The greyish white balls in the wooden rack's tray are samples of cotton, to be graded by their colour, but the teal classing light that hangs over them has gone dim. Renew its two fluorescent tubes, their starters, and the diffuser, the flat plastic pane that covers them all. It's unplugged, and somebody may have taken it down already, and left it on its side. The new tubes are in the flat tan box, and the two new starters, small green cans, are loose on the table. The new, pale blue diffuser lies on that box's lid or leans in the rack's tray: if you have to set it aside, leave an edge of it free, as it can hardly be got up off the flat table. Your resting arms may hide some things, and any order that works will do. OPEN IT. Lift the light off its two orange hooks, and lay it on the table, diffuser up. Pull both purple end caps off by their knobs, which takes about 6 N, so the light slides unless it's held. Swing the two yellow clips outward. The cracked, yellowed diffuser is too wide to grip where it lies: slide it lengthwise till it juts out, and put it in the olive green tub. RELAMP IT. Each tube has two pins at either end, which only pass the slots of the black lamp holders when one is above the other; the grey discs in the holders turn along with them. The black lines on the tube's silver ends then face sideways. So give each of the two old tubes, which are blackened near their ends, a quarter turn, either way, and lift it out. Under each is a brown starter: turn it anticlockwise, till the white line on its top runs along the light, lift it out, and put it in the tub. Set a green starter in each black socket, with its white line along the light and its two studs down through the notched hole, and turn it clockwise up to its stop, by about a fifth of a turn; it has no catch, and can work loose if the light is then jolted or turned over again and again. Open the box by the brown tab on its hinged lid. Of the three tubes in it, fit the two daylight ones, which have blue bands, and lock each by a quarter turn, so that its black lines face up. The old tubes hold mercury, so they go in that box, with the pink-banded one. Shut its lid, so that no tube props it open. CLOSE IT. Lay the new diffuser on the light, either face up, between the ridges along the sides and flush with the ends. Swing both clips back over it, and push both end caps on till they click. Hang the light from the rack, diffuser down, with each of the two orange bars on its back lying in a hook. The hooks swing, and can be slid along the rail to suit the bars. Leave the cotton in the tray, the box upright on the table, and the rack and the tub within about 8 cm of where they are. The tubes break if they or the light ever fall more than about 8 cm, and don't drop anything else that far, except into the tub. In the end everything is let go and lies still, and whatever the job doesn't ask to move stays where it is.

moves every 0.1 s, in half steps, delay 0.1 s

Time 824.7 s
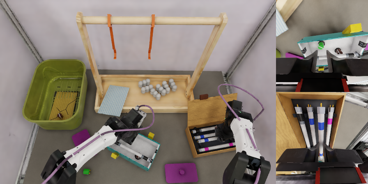C560 R600742324525597500518495402015 L488738323519594528583500444034

L499504502
L499504502
L499504502
L499504502
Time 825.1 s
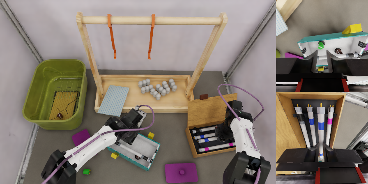C560 R600742324525597500518495402015 L488738323519594528583499445034

L499504502
L499504502
L499504502
hold
L499506507501484498500
L501508514504468495500
